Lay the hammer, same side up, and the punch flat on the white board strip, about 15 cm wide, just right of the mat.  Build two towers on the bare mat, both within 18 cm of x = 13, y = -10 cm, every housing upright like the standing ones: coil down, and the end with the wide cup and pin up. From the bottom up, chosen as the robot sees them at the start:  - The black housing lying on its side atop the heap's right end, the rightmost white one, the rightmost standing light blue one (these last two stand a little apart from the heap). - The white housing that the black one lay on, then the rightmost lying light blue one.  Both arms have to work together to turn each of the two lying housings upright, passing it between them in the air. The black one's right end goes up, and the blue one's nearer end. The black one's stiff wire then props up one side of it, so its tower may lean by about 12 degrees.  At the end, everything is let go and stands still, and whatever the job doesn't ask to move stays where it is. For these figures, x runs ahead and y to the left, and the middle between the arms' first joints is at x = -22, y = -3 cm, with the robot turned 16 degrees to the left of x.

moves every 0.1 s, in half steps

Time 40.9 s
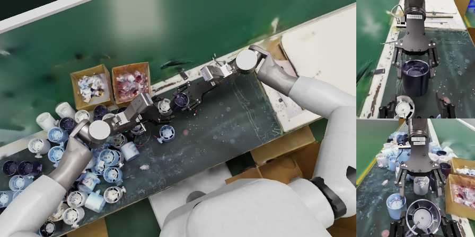C576 R499714318417535457453498588056e614667299 L490714314576548543549500413070e406650217

R532528517517500473490
R534524521521502470490
R534526518521502470490
R534526518521502470490
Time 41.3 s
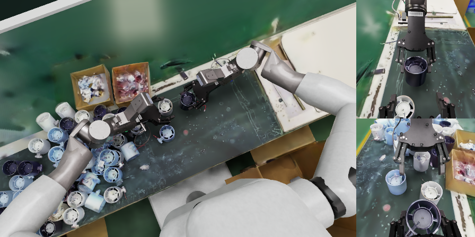C576 R506722322429560464453496588056e617662300 L490714314576548543549500413070e406650217

R533526520521502470490
R529524518518500475490
R522522515513500482490
R517522510509500485490
